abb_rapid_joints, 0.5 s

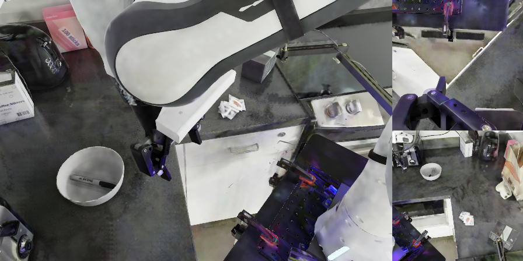R joints 9 -16 18 -139 6 109 21, 325 183 271, -26 -9 -96, -3 100 -9, 88. Camera 115 420 715, 40 -52 -75, -80 -61 0
MoveAbsJ [9.4,-16.1,17.9,-139.4,6.1,108.7,20.9], vmax, fine, tool0;
g_MoveTo 87.9;

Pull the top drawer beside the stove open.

MoveAbsJ [8.3,-9.1,18.5,-139.0,-1.9,110.5,23.6], vmax, fine, tool0;
g_MoveTo 34.2;
